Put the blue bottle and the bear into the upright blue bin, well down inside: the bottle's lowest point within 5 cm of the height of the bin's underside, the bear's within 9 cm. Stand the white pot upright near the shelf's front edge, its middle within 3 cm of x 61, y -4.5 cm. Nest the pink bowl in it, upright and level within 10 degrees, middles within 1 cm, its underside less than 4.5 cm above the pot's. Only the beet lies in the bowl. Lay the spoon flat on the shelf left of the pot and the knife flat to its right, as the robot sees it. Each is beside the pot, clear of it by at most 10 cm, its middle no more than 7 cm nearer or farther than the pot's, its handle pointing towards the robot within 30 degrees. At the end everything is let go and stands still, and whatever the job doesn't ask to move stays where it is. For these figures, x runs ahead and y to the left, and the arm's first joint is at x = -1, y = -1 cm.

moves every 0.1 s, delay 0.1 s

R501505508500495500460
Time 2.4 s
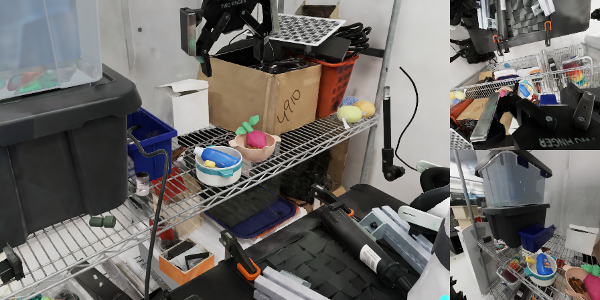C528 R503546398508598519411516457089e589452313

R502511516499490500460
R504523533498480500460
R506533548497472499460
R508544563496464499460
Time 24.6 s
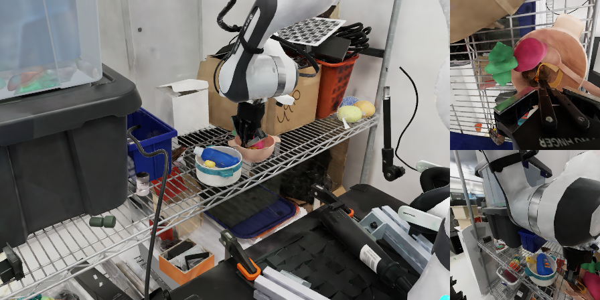C528 R514632492492599515560516421003e553491404

hold
hold
hold
hold
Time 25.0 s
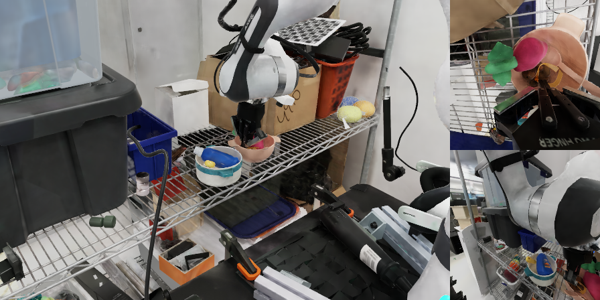C528 R513632492491599514559517421003e554491404

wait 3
R502497496
R504493493
R506488490
R508483487
R510474485
R511467484
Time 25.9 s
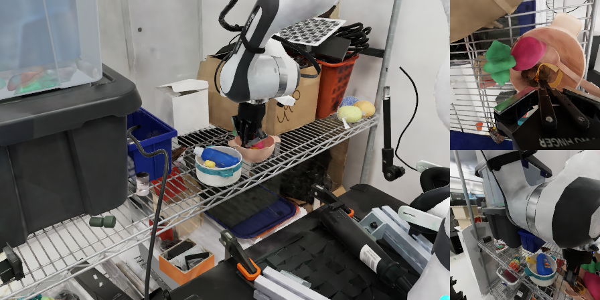C528 R514631491491598515559517421003e554490404

R509457484
R507450484
R505450484
R505453483497500498497
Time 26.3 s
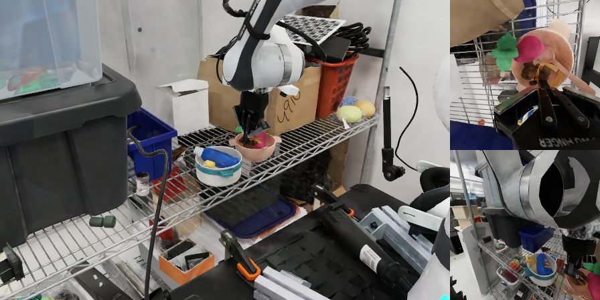C528 R515622490490598517559519422003e556483400

R506466483496500498497
R506479485496500498497
R506489486497500498497
R506495488497501499497
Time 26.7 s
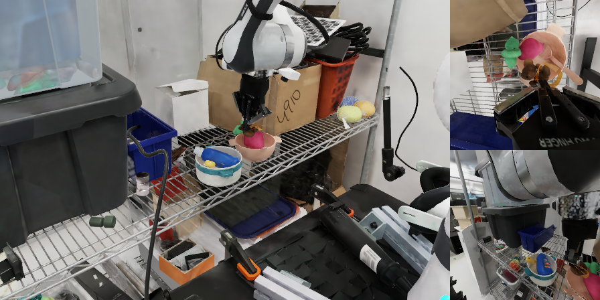C528 R514613489490598517560519422003e558477396

R506496489497501499497
R505495491497501499497
R504494492
R502494494
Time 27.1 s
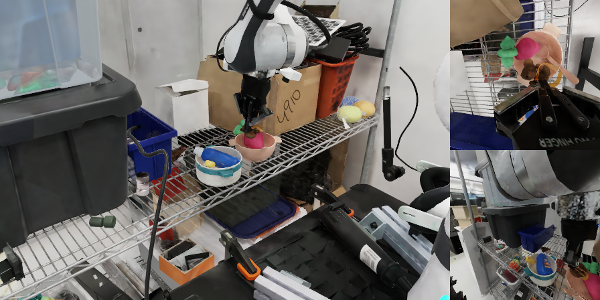C528 R516613487491598515560517422003e558476395

R501495496
R500498498
hold
R500502500
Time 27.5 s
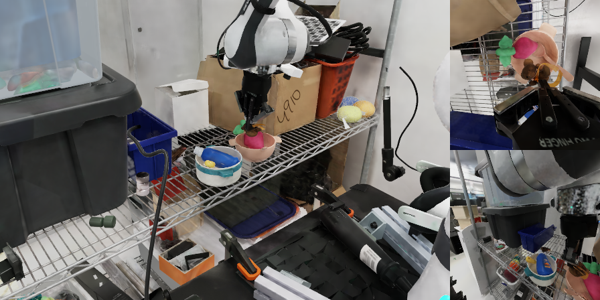C528 R516611486492599514560516422003e559475394

R499503501
R499502502
R499502502
R499502502
R499502502
R499502502
R499502502
R499502502
R499502502
R499501502
R499501502
R499501503
R499500503
R499500503
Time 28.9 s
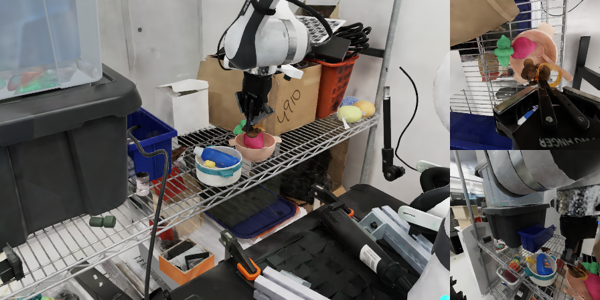C528 R516612485492599514560516421003e559475394

R499500502
hold
hold
hold
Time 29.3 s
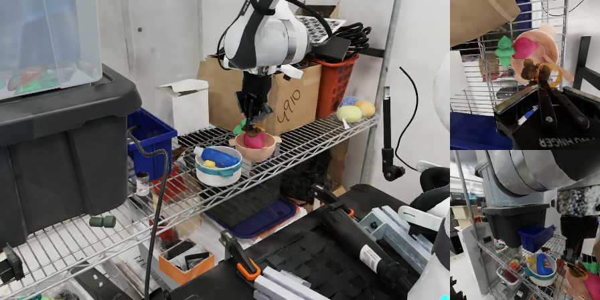C528 R516612486492599514560516421003e559475395

hold
R490497501500500501497
R480494501500500503497
R460488502498501505497
R444482503497502507497
R430475503496503509497
R421470503495503510497
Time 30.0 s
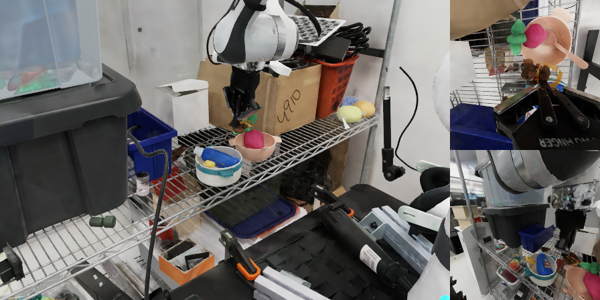C528 R505608487486598514559520421003e557476395

R417465503494503510497
R416463503494503510497
R415463503494503510497
R415464503493503510497
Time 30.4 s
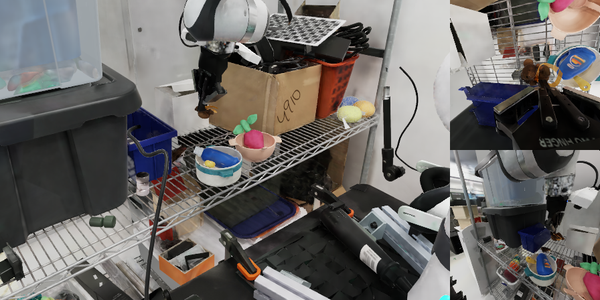C528 R484598488477597512555523419003e554477395

R412474504493503511497
R410483505493503511497
R416499505494502510497
R424512505494502509497
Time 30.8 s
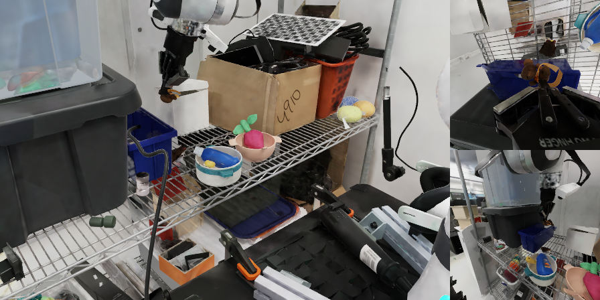C528 R456586489465593509548526416003e548484397

R439531504495501506497
R450544503496501505497
R464557502497500503497
R472565501
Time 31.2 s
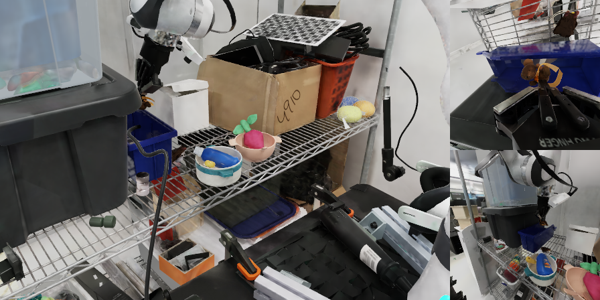C528 R440594490459591506545526415003e541497401

R479560501
R481552502
R484538501
R485526501503498501497
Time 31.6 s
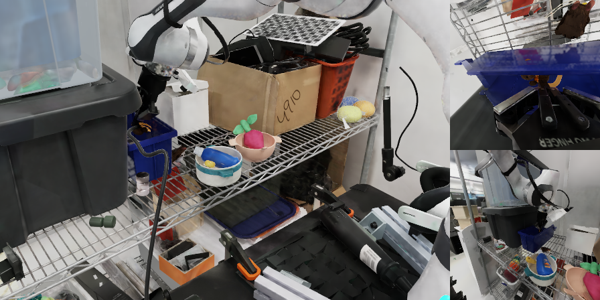C528 R437612490458591503543523413003e537511404

R487513500503497500497
R488505500503496500497
R490500499503496500497
R491500498503496499497
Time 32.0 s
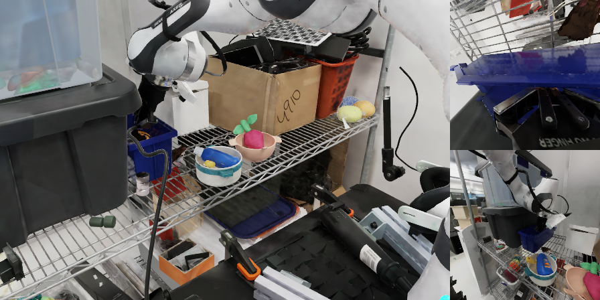C528 R436617491457590504542524413003e536516405

R492500497503496499497
R492501496502496499497
R493502496502497499497
R496502498502498499497
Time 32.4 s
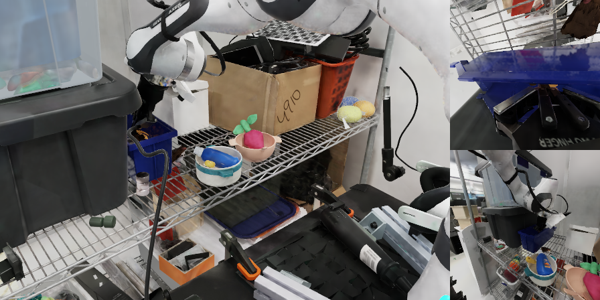C528 R435617491457590504543525413003e536517405

hold
R502501502
R503500503
R503500502
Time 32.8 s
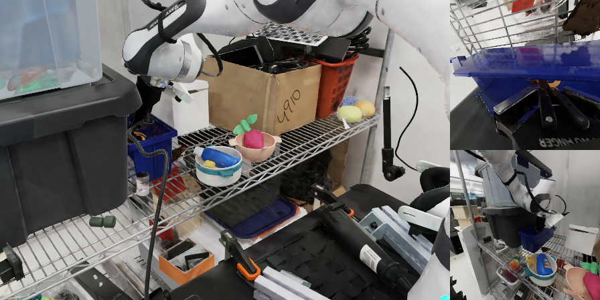C528 R433617490457590504545526415003e535517404

hold
hold
hold
hold
